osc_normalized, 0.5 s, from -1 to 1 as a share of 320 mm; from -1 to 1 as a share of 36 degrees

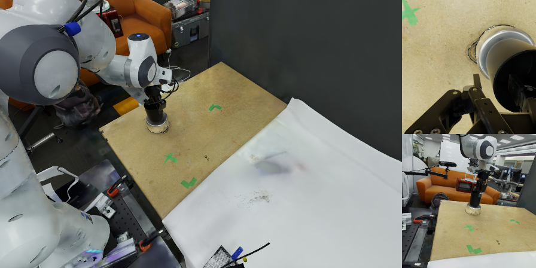R 483 274 158, 0 0 -100, -5 100 0, 40. Camera 224 -339 848, 38 44 -82, 76 -65 0

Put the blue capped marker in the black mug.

[-0.035, -0.205, 0.101, -0.158, 0.032, -0.119, 0.10]
